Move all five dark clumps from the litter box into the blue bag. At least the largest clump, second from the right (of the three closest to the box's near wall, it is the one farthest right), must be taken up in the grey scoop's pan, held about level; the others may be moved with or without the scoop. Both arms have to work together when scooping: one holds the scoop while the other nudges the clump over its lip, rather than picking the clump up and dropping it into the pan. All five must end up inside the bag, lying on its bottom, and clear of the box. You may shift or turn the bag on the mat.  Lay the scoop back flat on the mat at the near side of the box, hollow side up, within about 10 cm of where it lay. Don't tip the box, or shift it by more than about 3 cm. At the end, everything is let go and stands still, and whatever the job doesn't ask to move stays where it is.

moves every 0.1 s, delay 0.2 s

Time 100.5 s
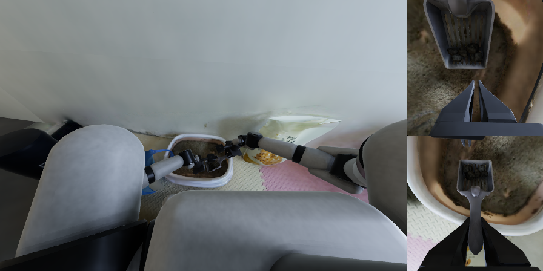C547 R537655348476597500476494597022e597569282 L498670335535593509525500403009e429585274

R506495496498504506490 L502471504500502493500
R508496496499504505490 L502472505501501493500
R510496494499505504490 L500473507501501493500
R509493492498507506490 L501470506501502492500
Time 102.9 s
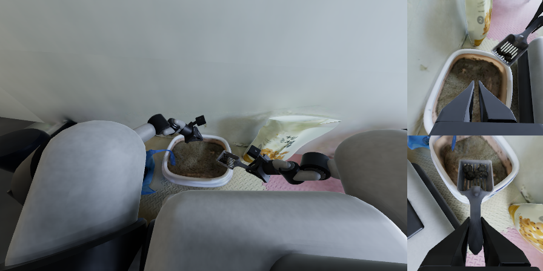C547 R551628314455581537561498579022e617531251 L497619353569571513518500402009e415567273

R500498497
hold
hold
hold
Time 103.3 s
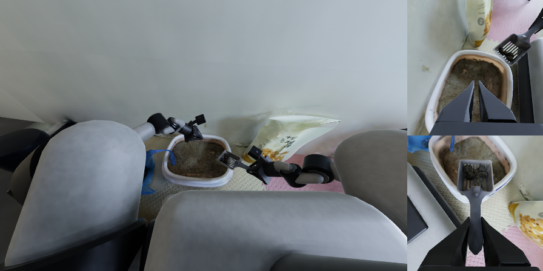C547 R551627312456581539564498577022e617529251 L497617353570570514518501402009e415567273

hold
hold
hold
hold
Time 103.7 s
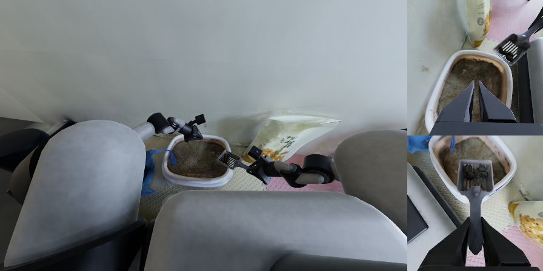C547 R551627312456581539564498577022e616529251 L497617353570571513518500402009e415567273

B499504505
B498509510
B498514514
B497518516
B496519516
B496519516
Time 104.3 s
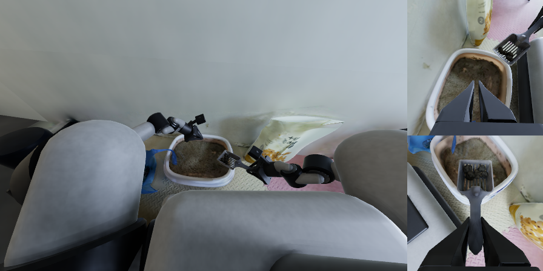C546 R555624311455581538562498578022e622526251 L501615351570571514519500402009e420565270

B496519516
B496519516
B496519516
B496519516
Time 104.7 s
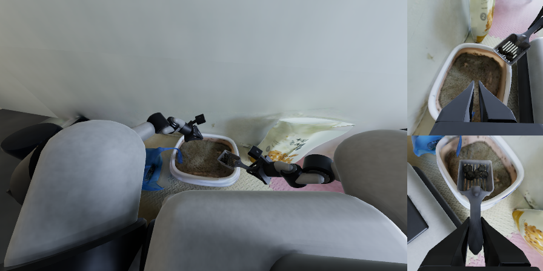C547 R553623315456581539564498577022e618524253 L499613356570571513517500402009e417563277

B496519516
B496519516
B496519516
B496519516
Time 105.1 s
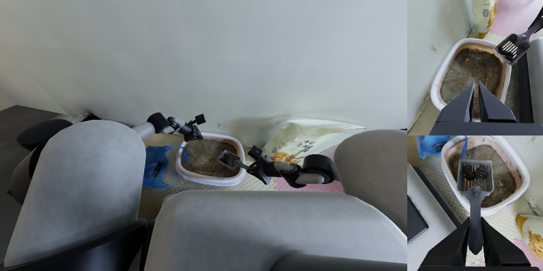C546 R555623316456581539563498577022e621525255 L500614356570571513518500402009e419564276

B496519515
B496519515
B496519516
B496519516
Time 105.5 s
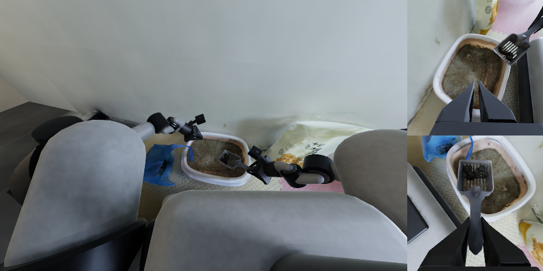C546 R553623314456581539563498577022e619525252 L499614354570571513518500402009e417563274

B496519516
B496519516
B496519516
B497519516
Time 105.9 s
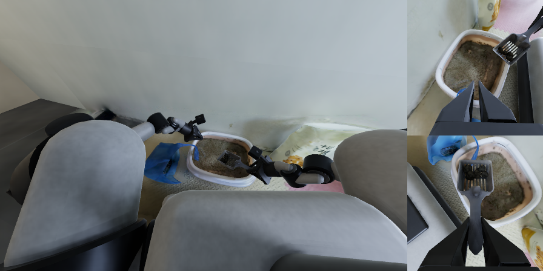C547 R554624314455581538562498578022e620525253 L499614354570571514519500402009e418564273

B497519516
B497519516
B496520516
B496520516
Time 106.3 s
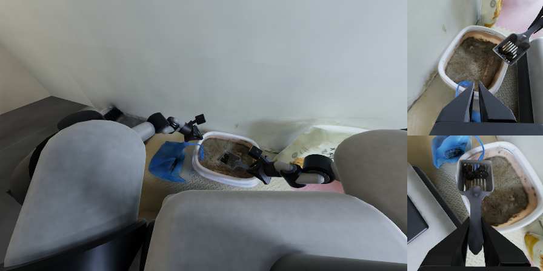C546 R552625314456581539563498577022e618527253 L498615354570571513518500402009e416565274

B496520515
B496519516
B496519516
B496519516
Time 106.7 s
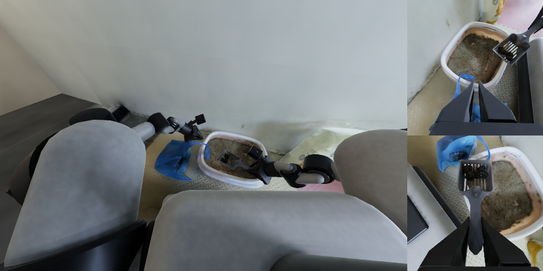C547 R554627314456581539563498577022e620529252 L499618354570571513518500402009e418568274

B496519516
B496519516
B496519516
B496519516
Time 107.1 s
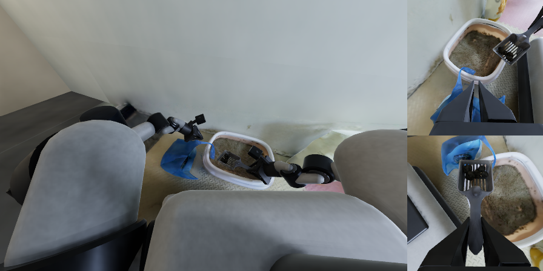C546 R554624314455581538563498578022e621525253 L500614354570571514519500402009e419564273

B497519516
B497519516
B497519516
B496519515
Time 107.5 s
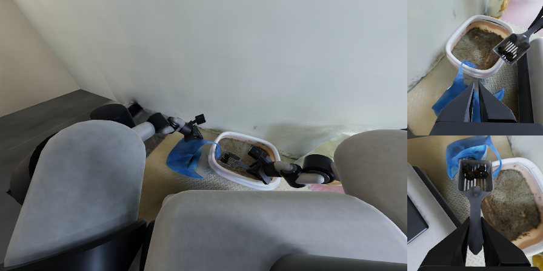C546 R552624314456581539563498577022e618525253 L497614354570571513518500402009e416564274

B496519515
B496520516
B496520516
B496520516
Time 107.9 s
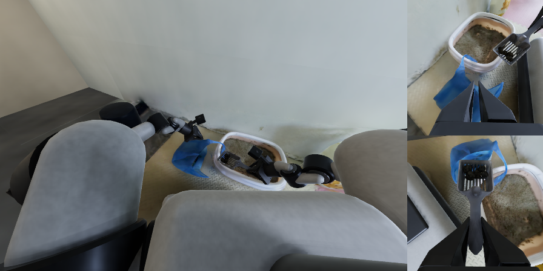C546 R551627311455581538562498579022e618529251 L496618351569570514520500402009e416568269

B496519516
B496519516
B497519516
B497519516
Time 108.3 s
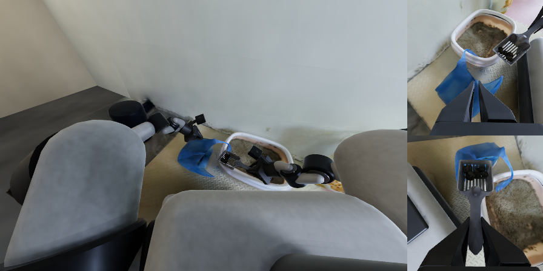C546 R555622315455581539563498578022e621524255 L500613356570570513519500402009e419562275

B497519516
B496519516
B496519516
B496519515
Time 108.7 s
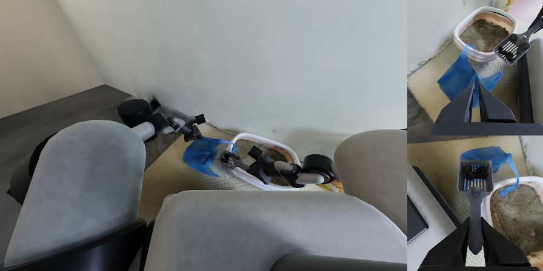C546 R553623314455581539563498578022e619525253 L499613354570570513518500402009e418563274

B497520516
B497520515
B497520516
B496519516
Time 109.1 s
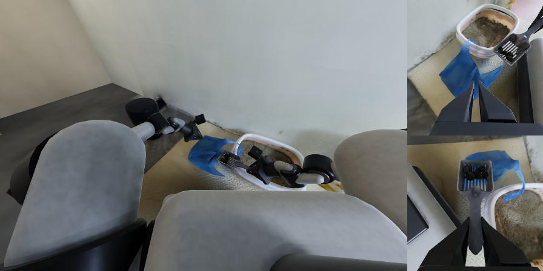C546 R552624317455581539563498578022e618526256 L497614358570570513519500402009e416564277

B496519516
B496519516
B497519516
B497519516
